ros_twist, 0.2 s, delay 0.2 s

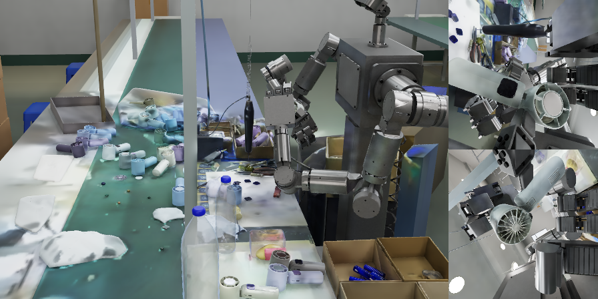R 255 -44 264, 34 88 33, 84 -44 32, 48, tips -60 -63 139, -71 -119 138, -46 -135 136, -6 -90 64. L 270 -22 334, -46 -73 -50, 41 -68 61, 41, tips -57 82 128, -66 139 126, -32 136 121, -11 105 33. Camera 598 1772 865, -5 -94 -35, -100 6 0

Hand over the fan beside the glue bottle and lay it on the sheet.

right_twist: {linear: {x: 0.034, y: 0.071, z: 0.048}, angular: {x: 0.97, y: 0.79, z: -0.20}}
right_gripper: {position: 0.050}
right_thumb: {thumb_x: 0.000, thumb_y: 0.000, thumb_z: 0.000}
right_index: {index_x: 0.000, index_y: 0.000, index_z: 0.000}
right_middle: {middle_x: 0.000, middle_y: 0.000, middle_z: 0.000}
right_ring: {ring_x: 0.000, ring_y: 0.000, ring_z: 0.000}
left_twist: {linear: {x: 0.095, y: 0.239, z: -0.032}, angular: {x: 0.44, y: 0.12, z: 0.88}}
left_gripper: {position: 0.000}
left_thumb: {thumb_x: 0.000, thumb_y: 0.000, thumb_z: 0.000}
left_index: {index_x: 0.000, index_y: 0.000, index_z: 0.000}
left_middle: {middle_x: 0.000, middle_y: 0.000, middle_z: 0.000}
left_ring: {ring_x: 0.000, ring_y: 0.000, ring_z: 0.000}
